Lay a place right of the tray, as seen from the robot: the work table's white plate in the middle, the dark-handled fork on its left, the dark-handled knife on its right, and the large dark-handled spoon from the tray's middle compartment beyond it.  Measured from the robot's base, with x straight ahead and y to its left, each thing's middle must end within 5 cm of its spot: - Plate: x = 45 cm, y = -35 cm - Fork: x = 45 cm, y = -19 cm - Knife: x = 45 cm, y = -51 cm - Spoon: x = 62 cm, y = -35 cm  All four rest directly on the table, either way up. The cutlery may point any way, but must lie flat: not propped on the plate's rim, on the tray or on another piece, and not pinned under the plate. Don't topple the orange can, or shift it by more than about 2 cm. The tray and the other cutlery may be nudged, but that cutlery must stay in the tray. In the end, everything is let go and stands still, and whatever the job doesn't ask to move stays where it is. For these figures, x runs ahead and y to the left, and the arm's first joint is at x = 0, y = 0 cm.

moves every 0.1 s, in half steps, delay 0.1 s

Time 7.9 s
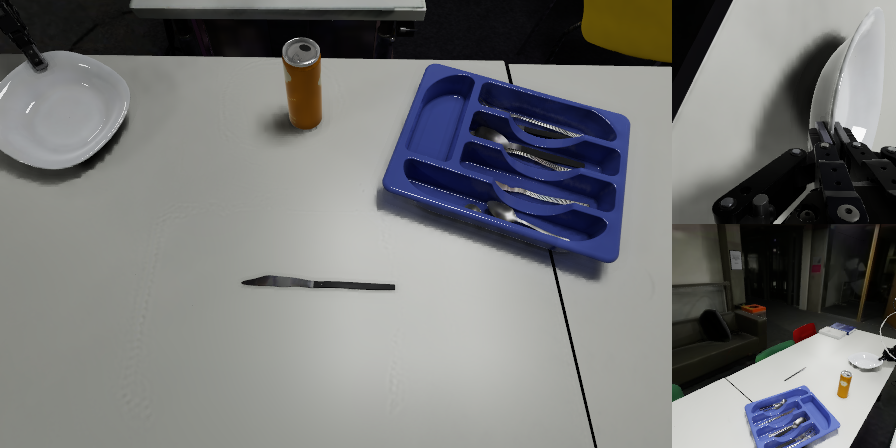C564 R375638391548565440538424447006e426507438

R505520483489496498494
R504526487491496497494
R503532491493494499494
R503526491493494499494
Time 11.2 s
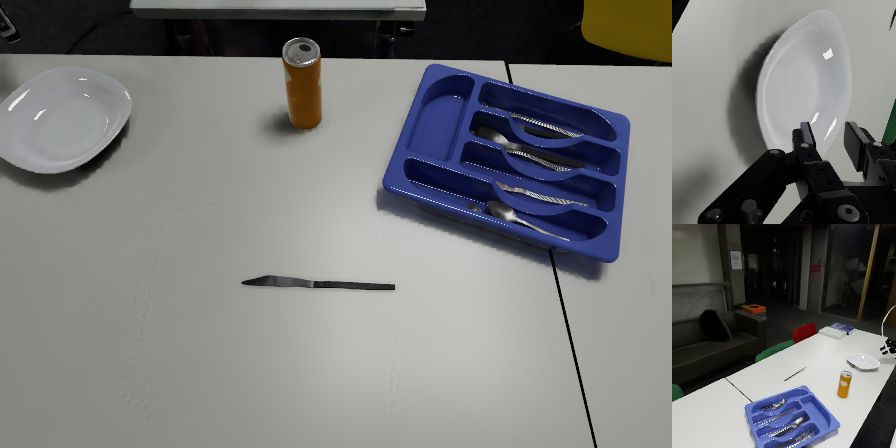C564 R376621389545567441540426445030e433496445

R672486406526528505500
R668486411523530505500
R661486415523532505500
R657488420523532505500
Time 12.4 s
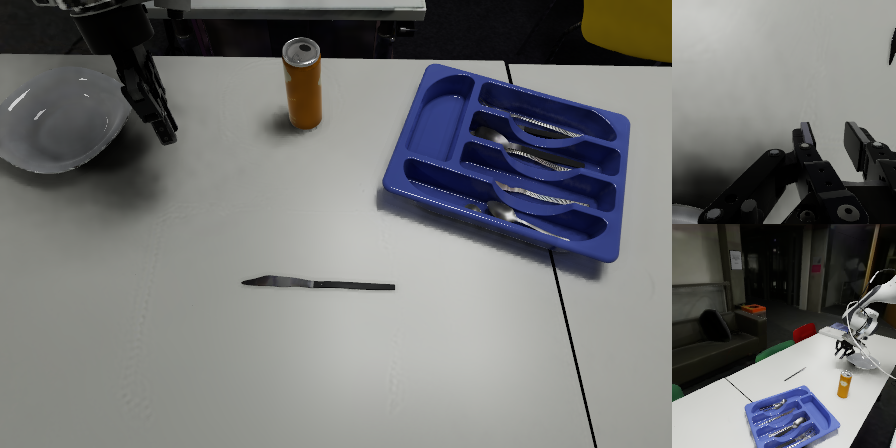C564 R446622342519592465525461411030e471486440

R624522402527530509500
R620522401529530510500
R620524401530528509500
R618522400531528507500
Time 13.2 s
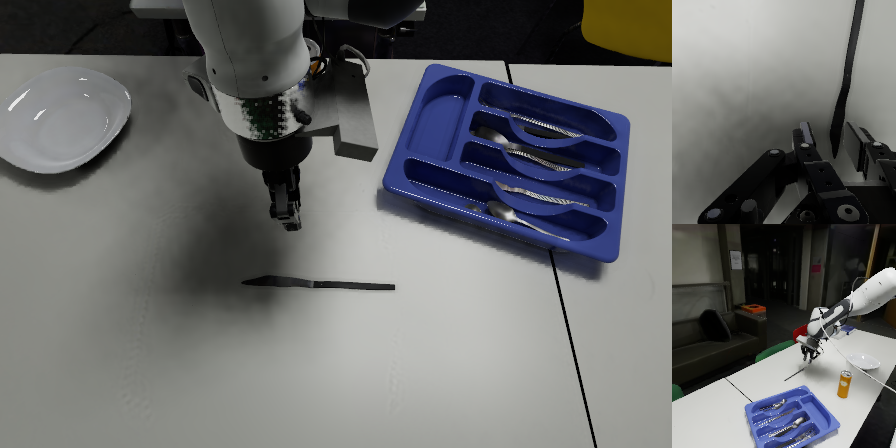C564 R489625313506599488507487401030e494503424

R570516425522520509500
R548512443517516508500
R534508455514512508500
R515504473510510507500
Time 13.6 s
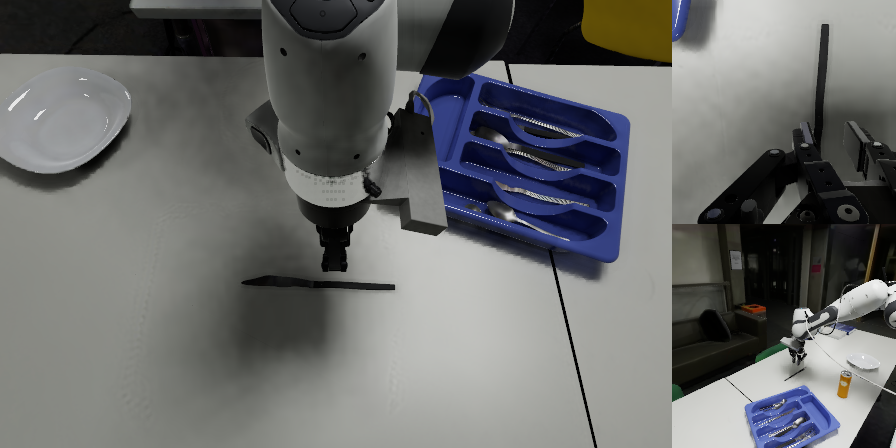C564 R501627303502600496500496400030e499516416

R504498484509508505500
R496496496507506504500
R493494502507506501500
R493492504507506501500
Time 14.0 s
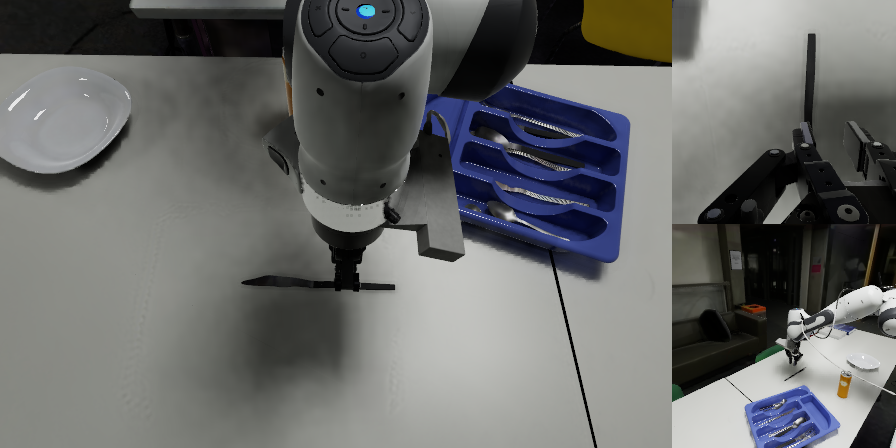C564 R503628300500600498499498400030e500521413

R493492507507506501500
R495494506504504501500
R499496504
hold
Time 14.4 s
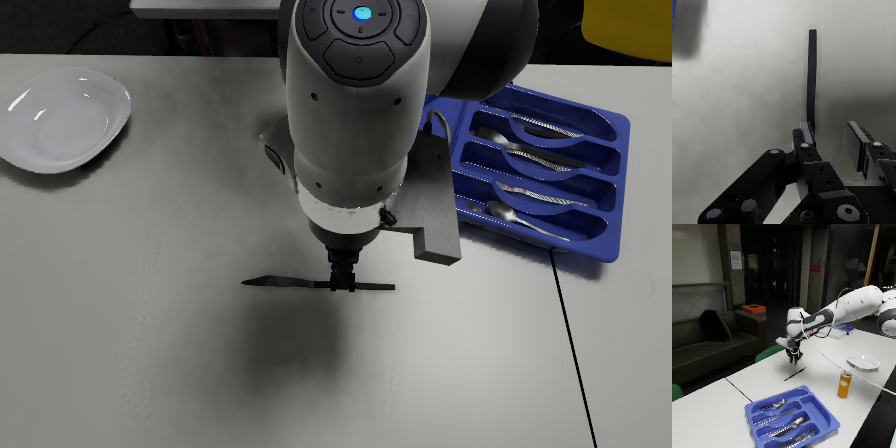C564 R502627300500600500497500400030e500522413

hold
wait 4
R497514503
R493530504
R489554506
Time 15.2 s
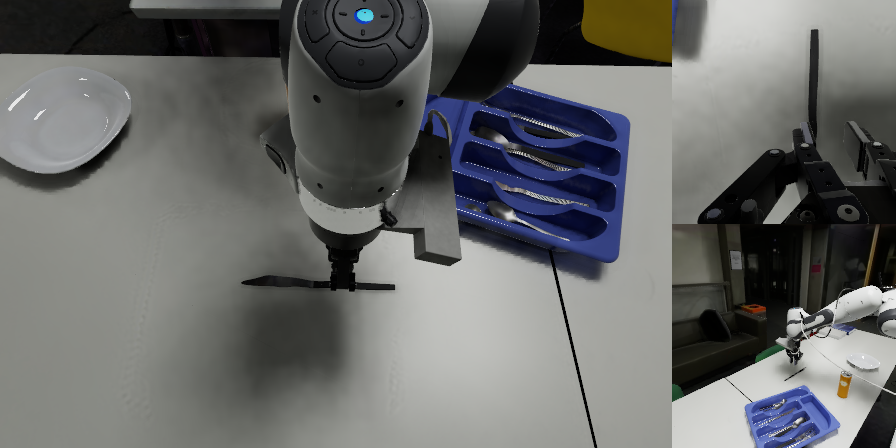C564 R502628300500600501496501400030e500522413

R486572506
R487576502496502499500
R491572497
R500564494496502493500
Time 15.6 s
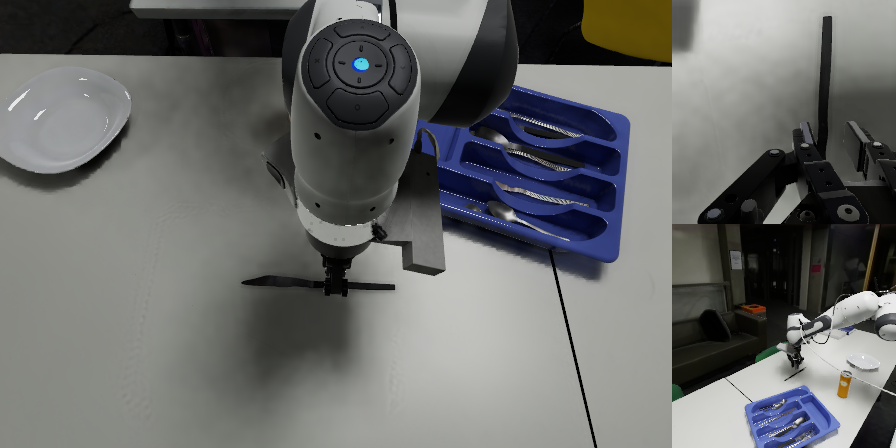C564 R500637302497600502496502400030e501526411

R505556491496502493500
R508546488495502490500
R509538484494502492500
R511526483494502492500
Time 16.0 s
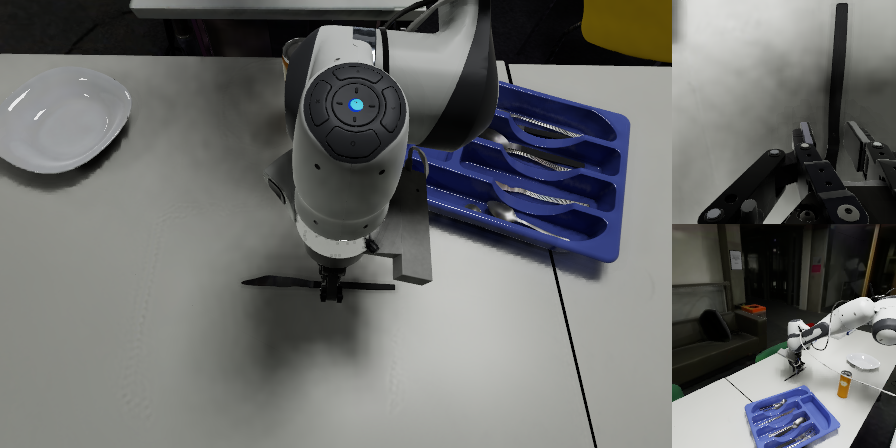C564 R499645303496600503496503400030e501530410

R511520483494502492500
R512516484494502489500
R512514484494502489500
R511514485495502490500
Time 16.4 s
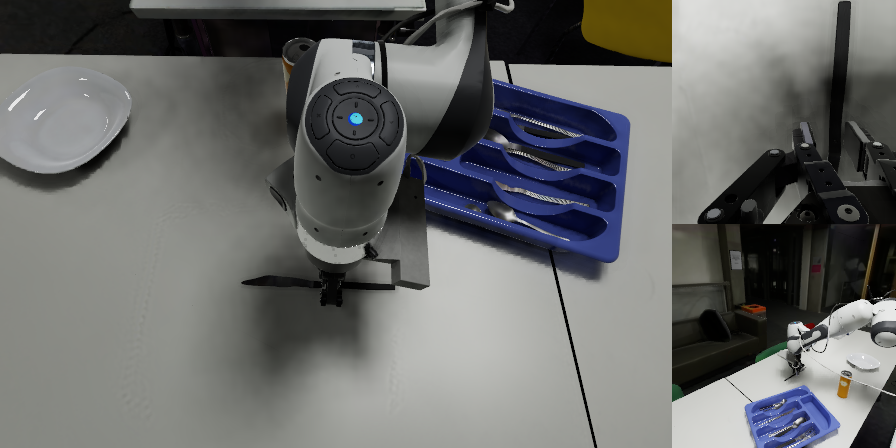C564 R499648303496600503496503400030e501532409

R511514485494500492500
R512514487494500492500
R512516487494500492500
R511516488494502492500
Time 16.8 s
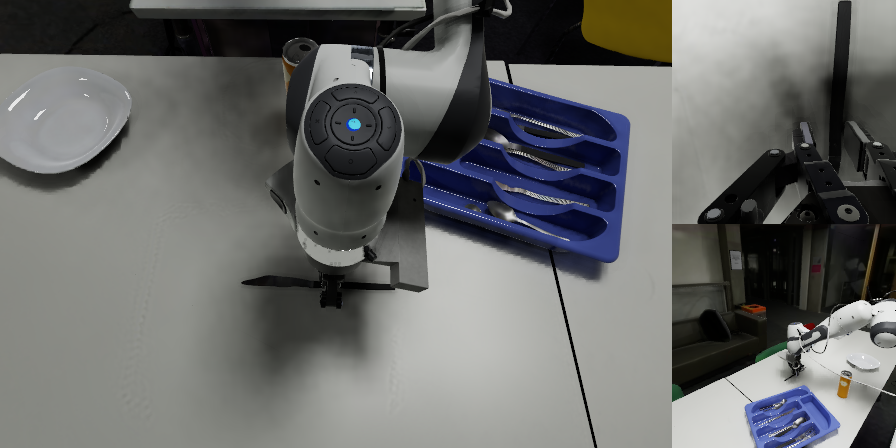C564 R499649302496600503496503400030e501533409

R509514487494502492500
R509512487495502490500
R509510487495502490500
R509510487495502490500
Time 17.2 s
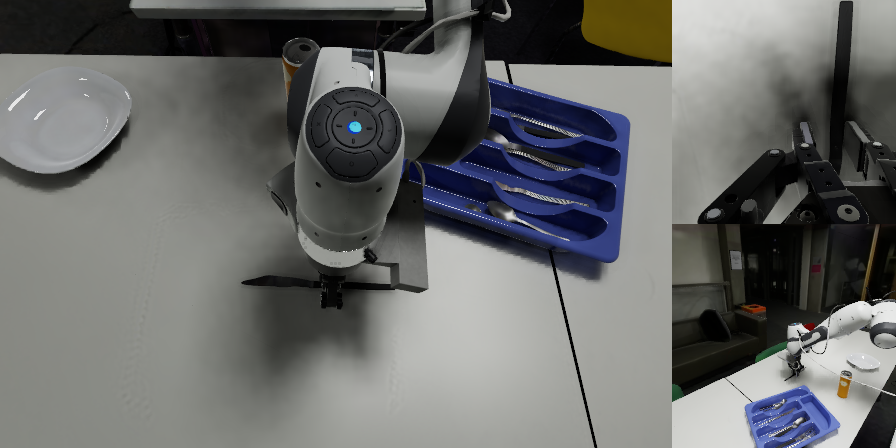C564 R499650302496600503496502400030e501533409

R511510488495502490500
R511510488495502490500
R508510491496500493500
R505510494497498494500
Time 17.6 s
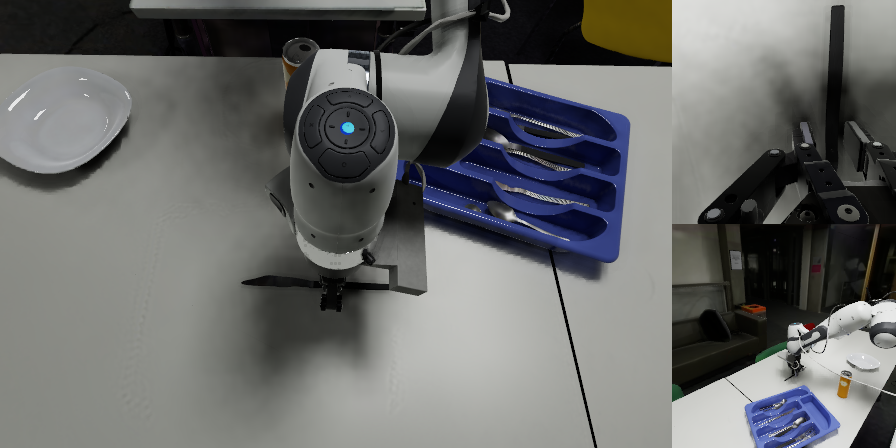C564 R500650301498600502494501400030e500534408

R504510498
R503510503
R503510503
R502510504500498500470
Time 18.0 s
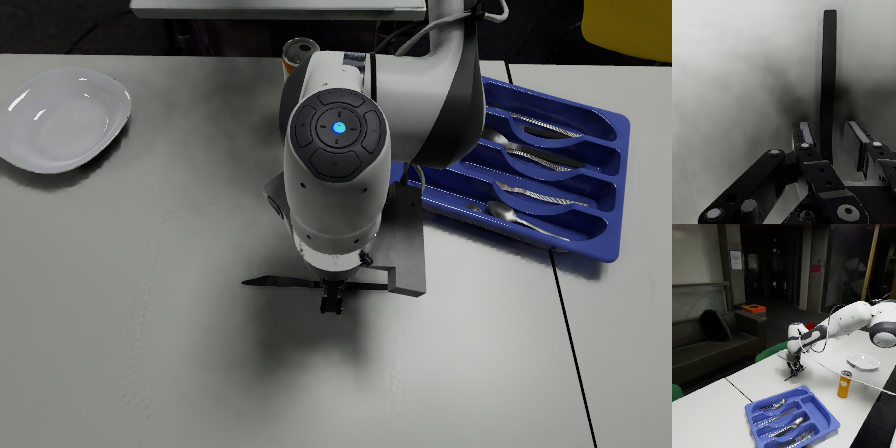C564 R500650300500600500495500400030e499534408

R502510504500498500470
R502510507501498501473
R499508510501498501484
R498506511501498501490
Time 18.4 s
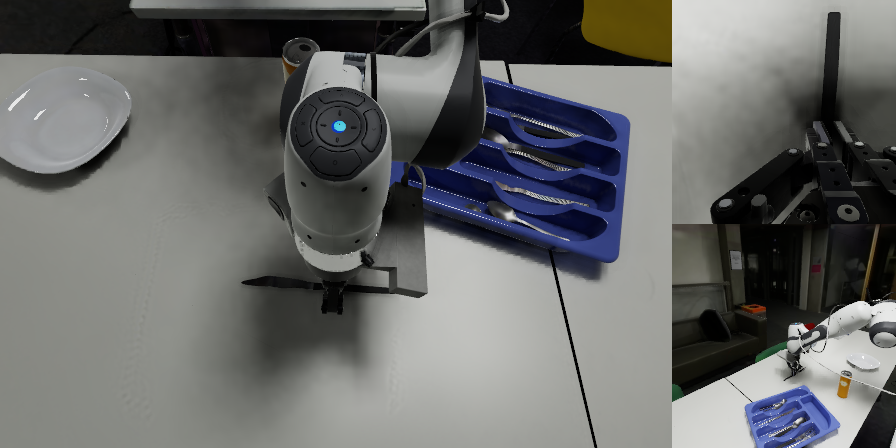C564 R500650300500600499495499400009e499534408

R498506511501498501490
R498506511501498501490
R498506511
R498506511
R498506511
R498506511
R498506511
R499486510
R499466510
R499434507
R499400507
R479378516503494503490
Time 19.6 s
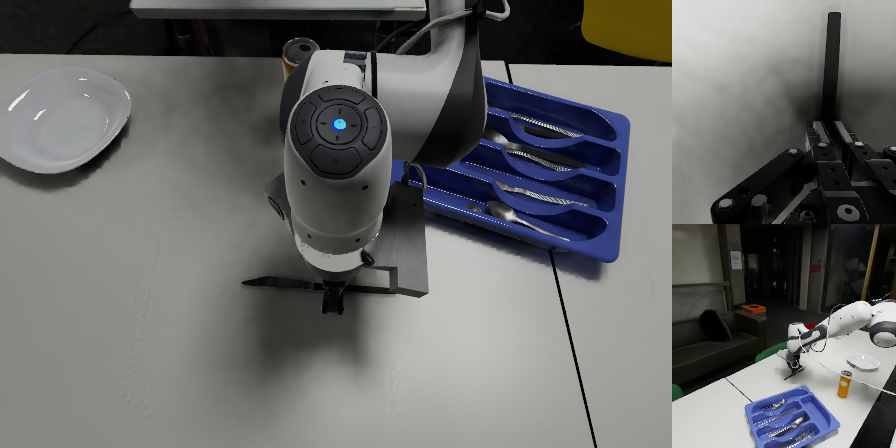C564 R501648299501600499495499400009e499533409

R457370531506490503491
R412396562507480504491
R376426589507472504491
R350452611507466504491
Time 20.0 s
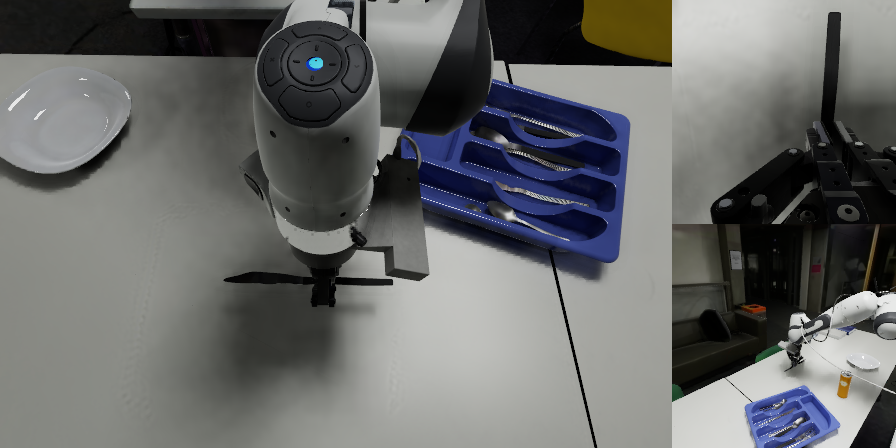C564 R495635298501600497501497400009e497525411

R338466617506464503491
R339470623504462501491
R344468623504460501491
R350466623501458501491
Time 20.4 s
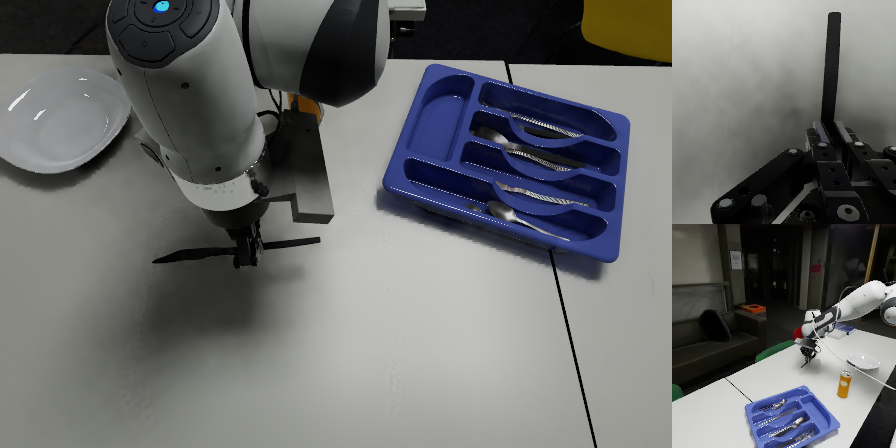C564 R470633309501600499518499402009e489514414

R355466619501458501491
R358466619503458500491
R361468616503458500491
R361468614501458499491
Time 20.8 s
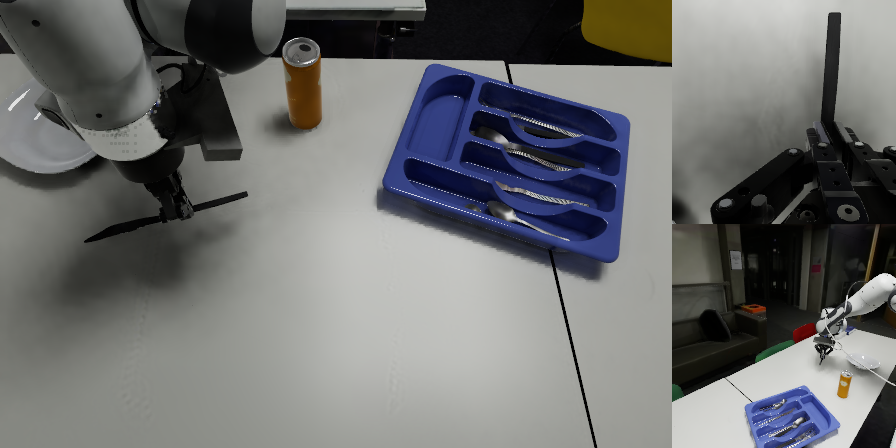C564 R446632322500600499537499407009e480506418

R361470611500458500491
R364470608500458500491
R365472606501458499491
R368472604501458499491
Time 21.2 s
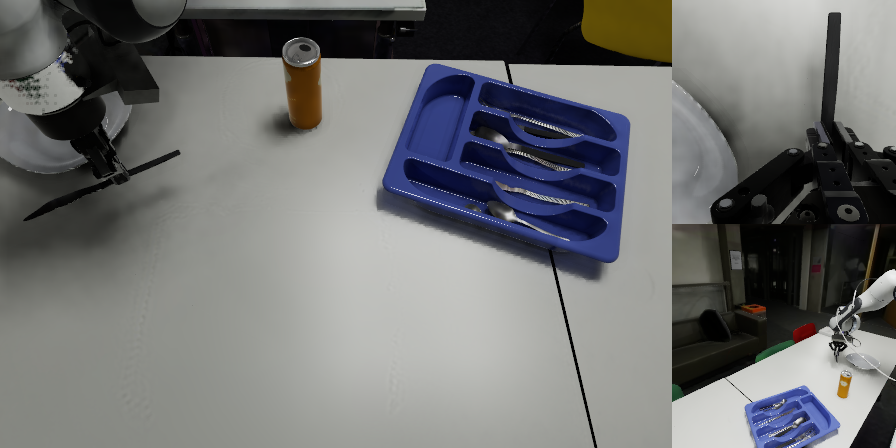C564 R421631335501600499555499416009e470501422

R366472602501458499491
R366474599500458500490
R366474599500458500491
R366476596500456500490
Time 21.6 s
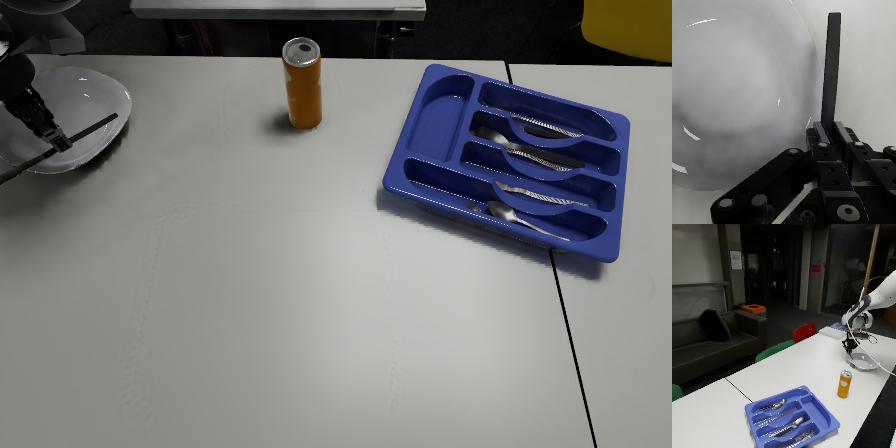C564 R398630348501600499570498429009e459500425

R366476594500456500491
R364474589500458500491
R363474585501458499491
R364480581503458500491
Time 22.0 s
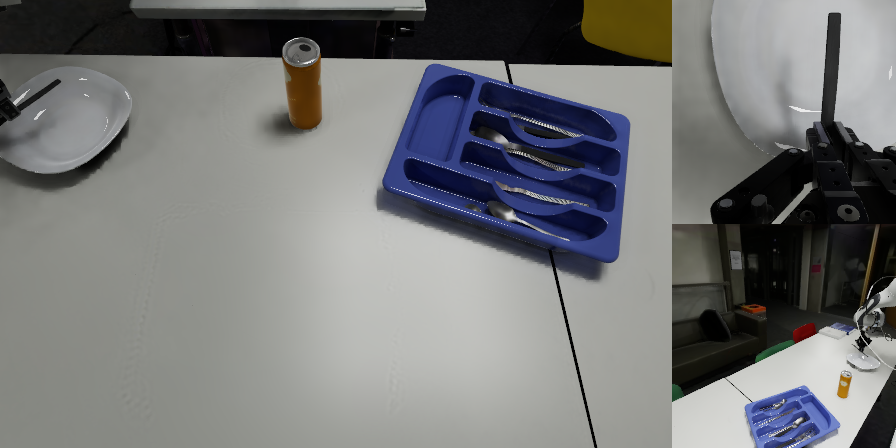C564 R375629361501600498583498444009e449500428

R365486580504458498491
R383504569506464497491
R397518560506468497491
R433544539507476498491
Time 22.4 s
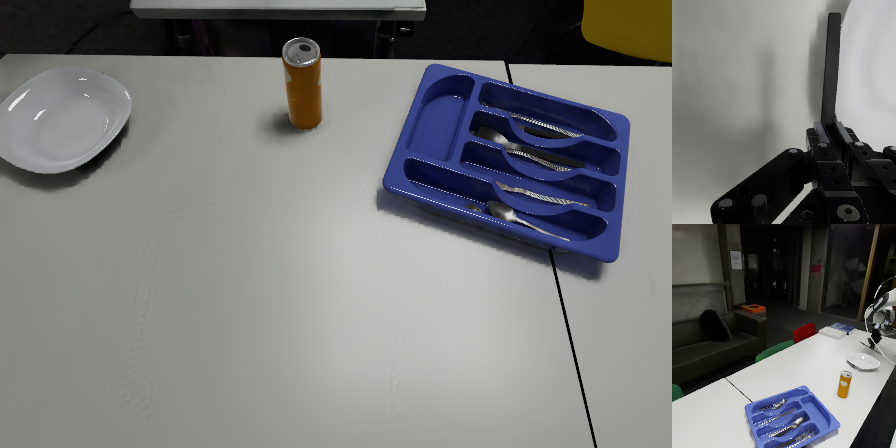C564 R354629373501600496592497460009e439502431

R463566522507482498491
R488568507507488498491
R496562499504492498491
R496548496
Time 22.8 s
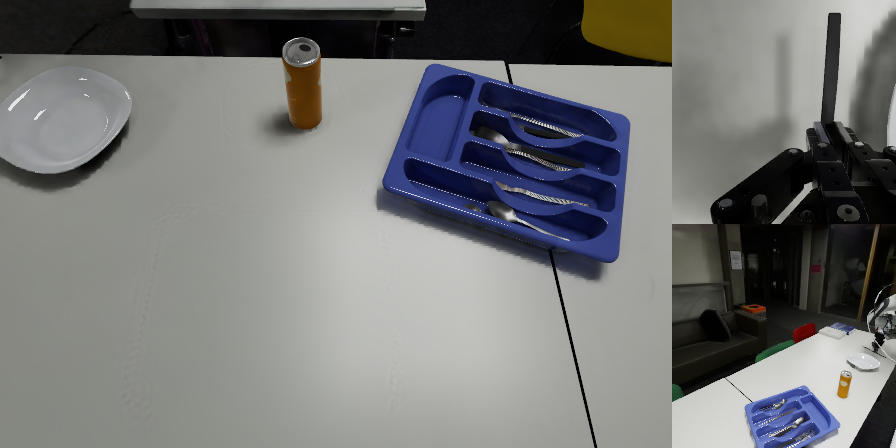C564 R348639377503600499594497467009e432509430

R494534497
R493524499
R493518502
R494508500
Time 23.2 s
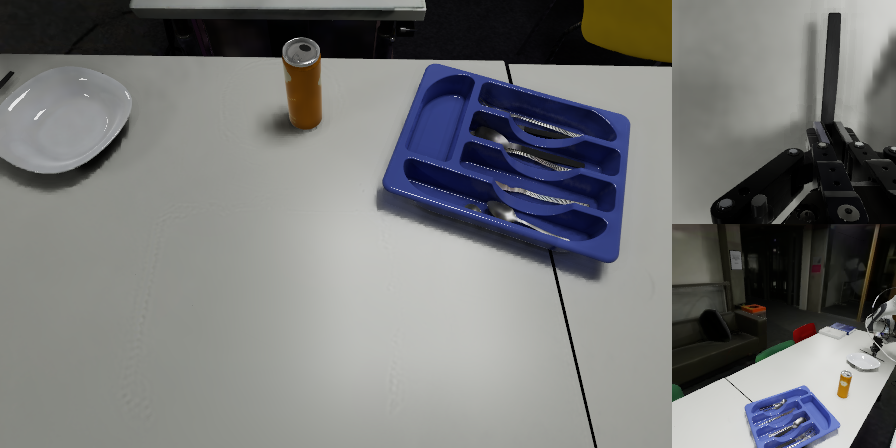C564 R348646377503600500595497468009e430514428

R494498500
R494492500
R497488500
R497488500
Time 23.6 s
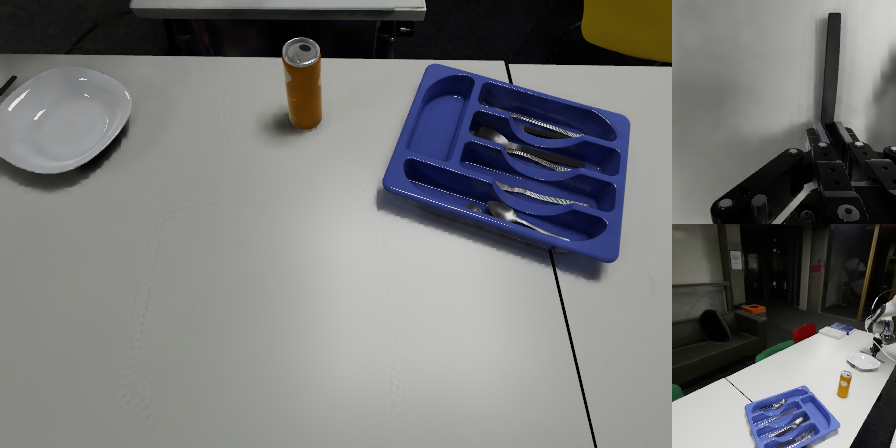C564 R347648377503600499595497468009e429515427

R499488501
R499488501
R500490503
R502490504
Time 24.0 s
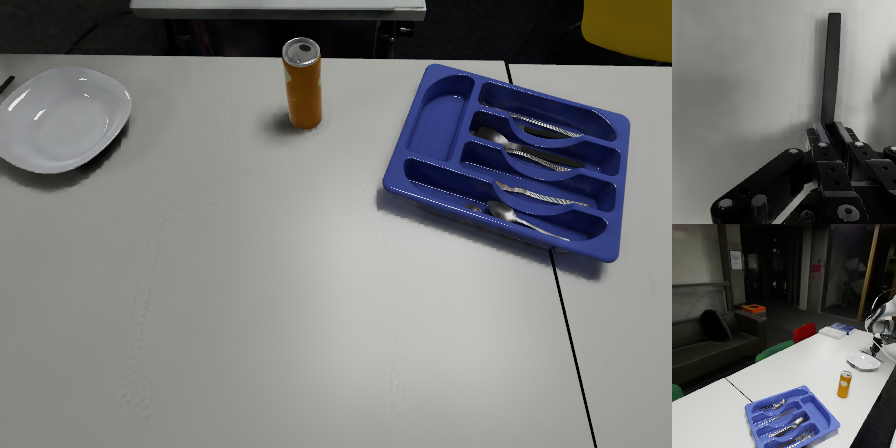C564 R347648376503600499595497469009e429515427

R502492504
R503492506
R503494506
R504496507
R506498505
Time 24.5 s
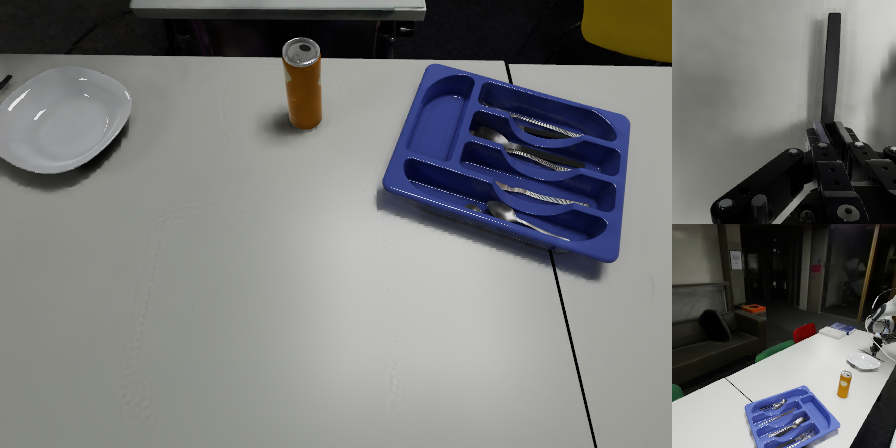C564 R346647376502600499595497469009e429515427

R506500505
R506500505
R504500504
hold
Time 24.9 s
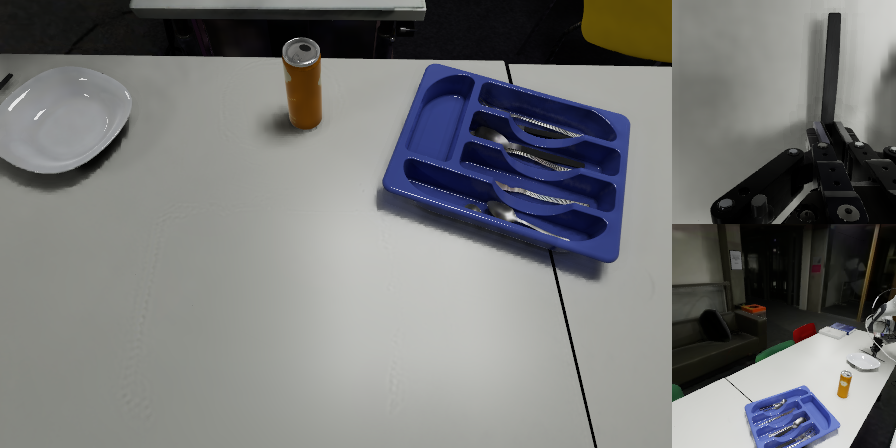C564 R347647377503600499595497469009e429515428

hold
hold
hold
R501500499501500501514
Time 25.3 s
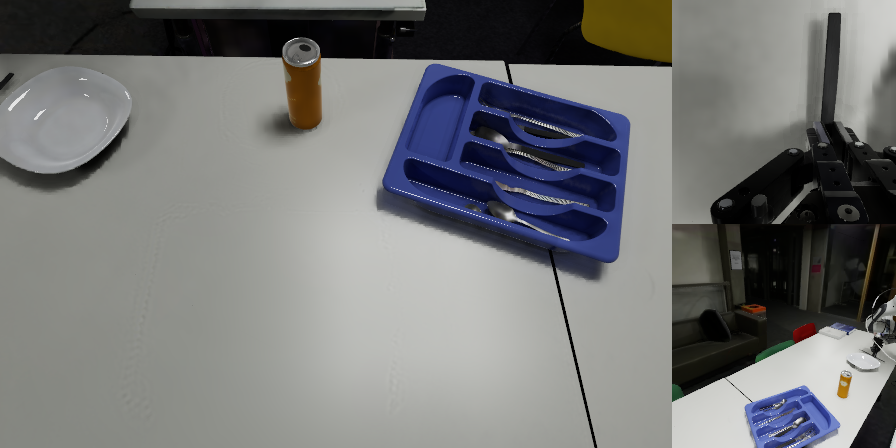C564 R347647377503600499595497469009e429514428

R501500499501500501511
R500500500501500501511
hold
R499482501
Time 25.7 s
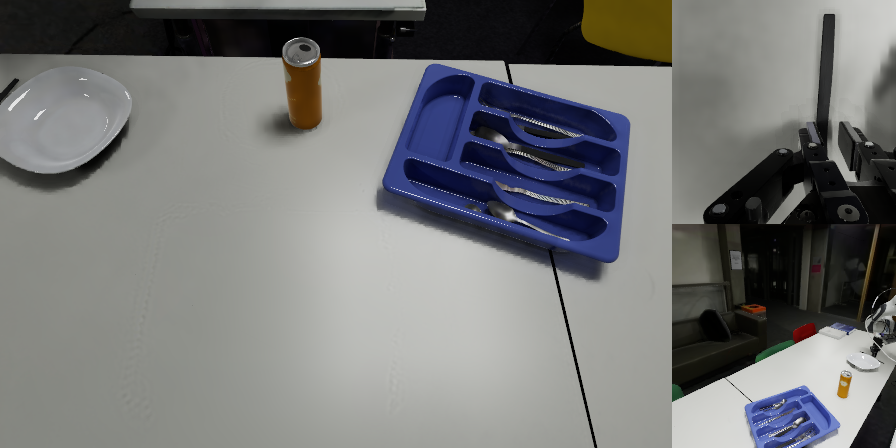C564 R347647377502600499595497469021e430514427

R499462501
R499422501
R503388503
R528378491501506499479
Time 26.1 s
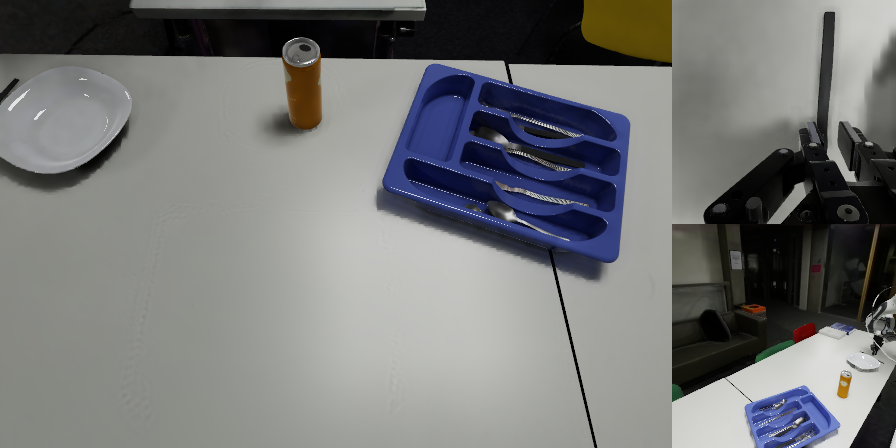C564 R346641376502600499595498469020e431511428

R553382481501512499479
R598418460503518497483
R633452443503524497493
R653480433504528498500
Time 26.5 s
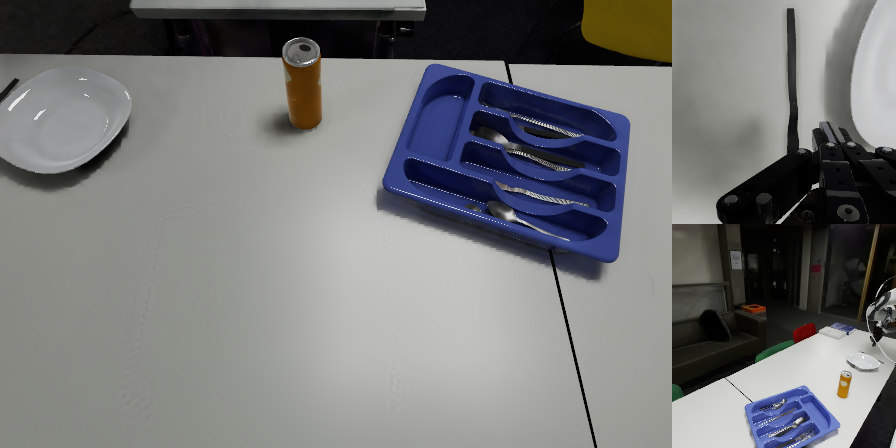C564 R353624371503600497593496464000e438502432

R659492430503530500500
R652494428503530503500
R643490429502532504500
R638488429500532506500
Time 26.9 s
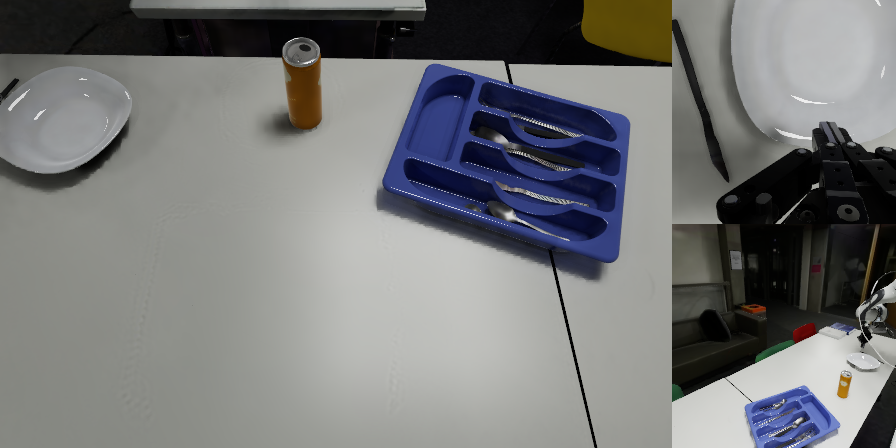C564 R379623358505600497587494452000e449497431

R636486427499532504500
R636486427499532504500
R636486425499532504500
R639488425497534506500
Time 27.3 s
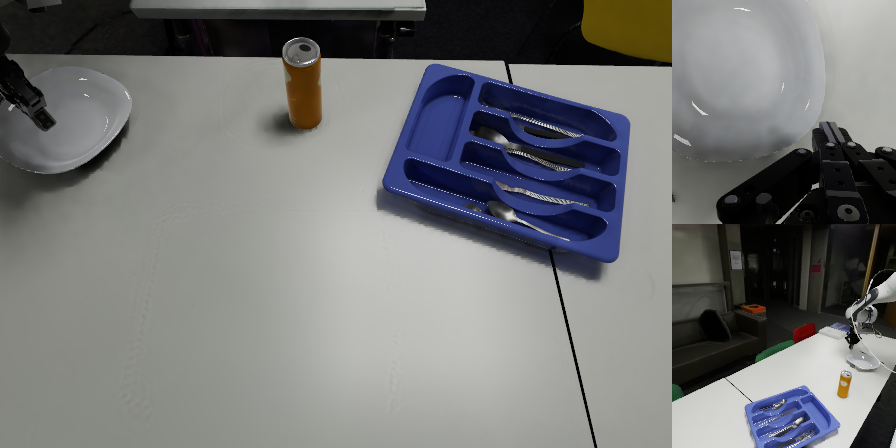C564 R403621346505600497579494439000e459494431

R640488423497534506500
R645490430497534506500
R646490434499534504500
R649492443497534503500
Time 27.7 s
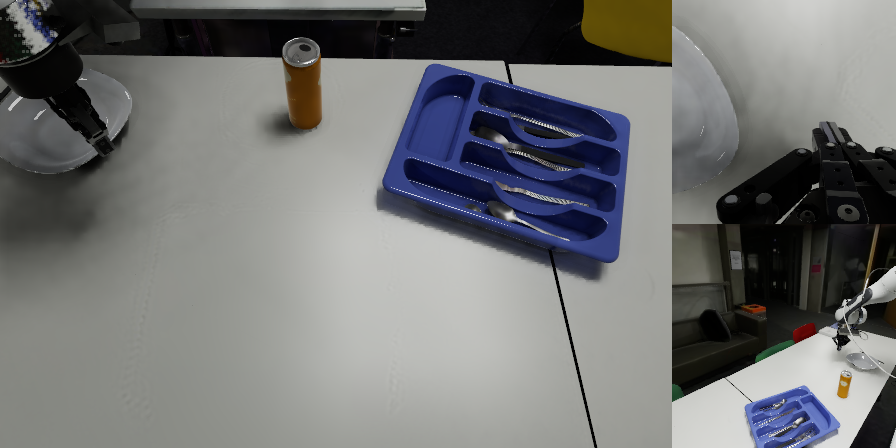C564 R427619335504600496568494427000e468493430

R651492447497534503500
R654492455496534504500
R657492464496536504500
R659492473496536504500
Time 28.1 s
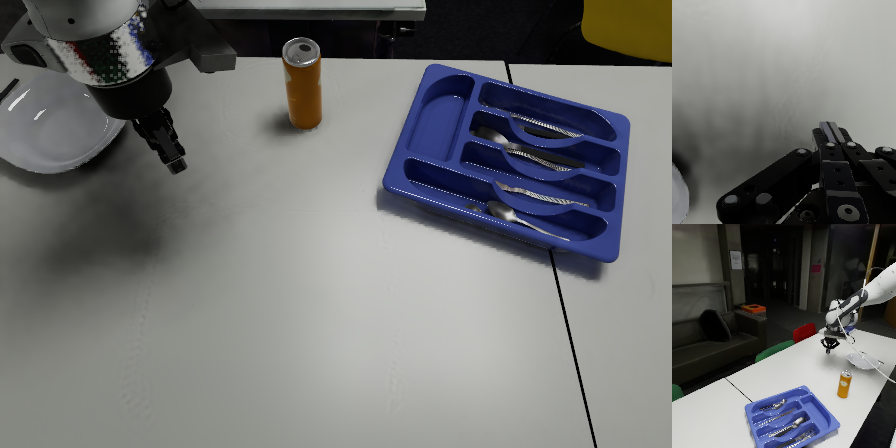C564 R453619328504600495555493417000e477493430

R661494483496536504500
R661494495497536503500
R660496505496536502500
R659496514494536503500
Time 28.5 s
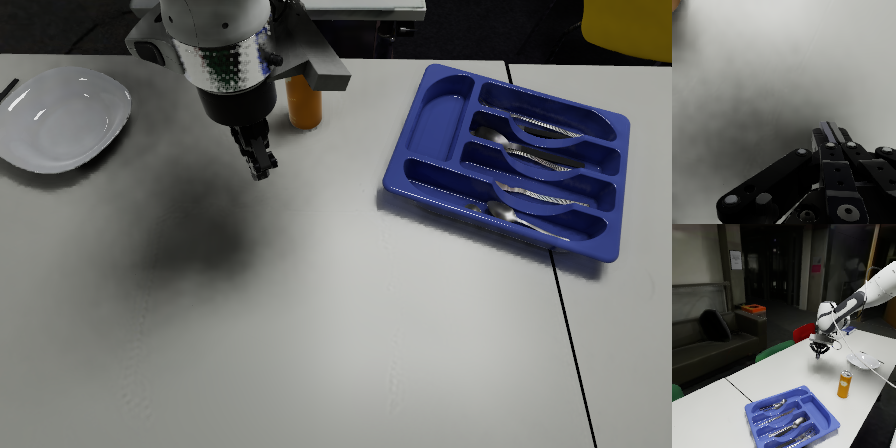C564 R480618326503600494540493409000e486493432

R658496522494536503500
R657496532494536503500
R655496536494534503500
R652496546494534503500
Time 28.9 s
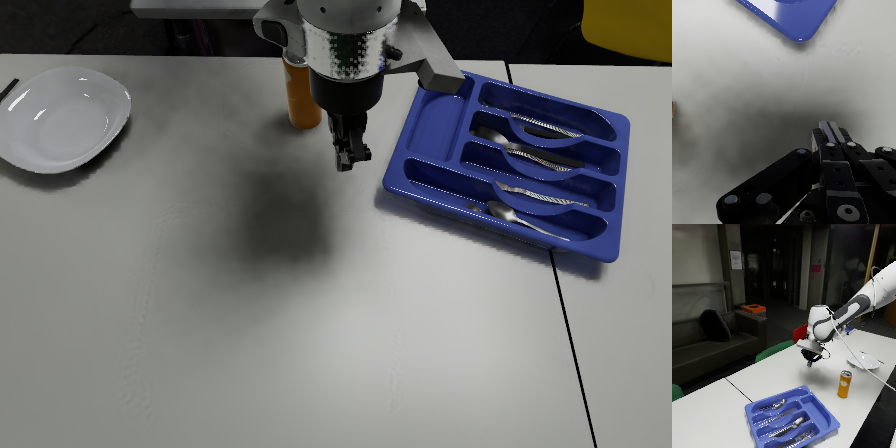C564 R506618331501600493524492403000e494492436

R649498549494534503500
R648498556494534503500
R646498560494534503500
R644498563494532500500
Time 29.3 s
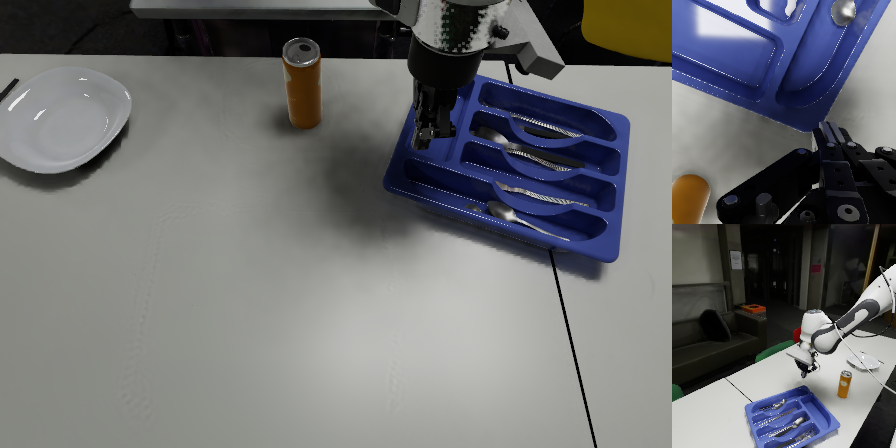C564 R531618340500600492508492401000e502492441

R645498564494532500500
R642498565493532502500
R644500563493532502500
R648500562493532502500
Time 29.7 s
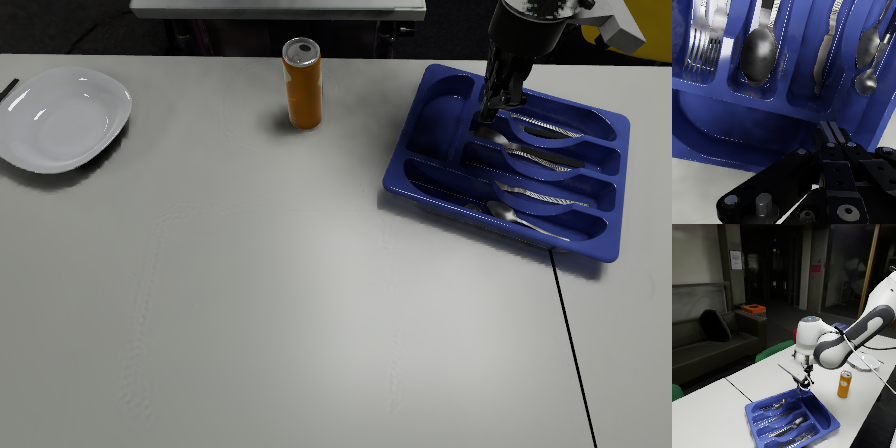C564 R555618353499600491493491401000e509492447

R650502556494534503500
R645504547494532503500
R639508542496530504500
R618512529497526506500
